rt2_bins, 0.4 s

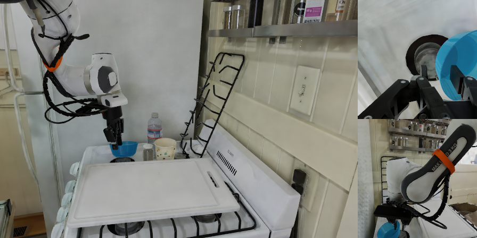R 455 325 81, 10 -6 -99, 57 82 0, 35. Camera 260 -548 490, 44 84 -32, 89 -45 5

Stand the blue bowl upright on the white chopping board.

0 129 128 119 128 128 128 150
